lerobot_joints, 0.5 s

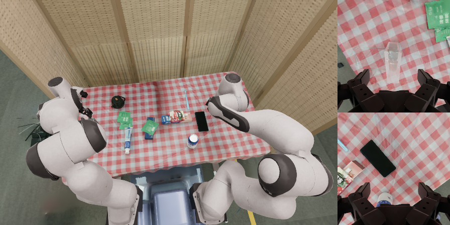R joints -129 26 121 -144 -28 127 3, 433 -315 234, 1 0 -100, -58 -82 -1, 85. L joints -11 4 38 -131 -3 134 3, 460 495 201, 0 0 -100, -30 -95 0, 85. Camera -96 -2 1202, 49 -3 -87, -4 -100 1
{"right_j1.pos": -129.0, "right_j2.pos": 26.1, "right_j3.pos": 121.3, "right_j4.pos": -143.8, "right_j5.pos": -27.9, "right_j6.pos": 126.5, "right_j7.pos": 3.1, "right_grip.pos": 100, "left_j1.pos": -10.7, "left_j2.pos": 3.7, "left_j3.pos": 38.4, "left_j4.pos": -130.9, "left_j5.pos": -3.2, "left_j6.pos": 133.7, "left_j7.pos": 2.6, "left_grip.pos": 100}

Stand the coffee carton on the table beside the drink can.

{"right_j1.pos": -129.0, "right_j2.pos": 26.1, "right_j3.pos": 121.3, "right_j4.pos": -143.8, "right_j5.pos": -27.9, "right_j6.pos": 126.5, "right_j7.pos": 3.1, "right_grip.pos": 100, "left_j1.pos": -10.2, "left_j2.pos": 9.3, "left_j3.pos": 37.8, "left_j4.pos": -132.3, "left_j5.pos": -8.5, "left_j6.pos": 139.3, "left_j7.pos": 7.9, "left_grip.pos": 100}
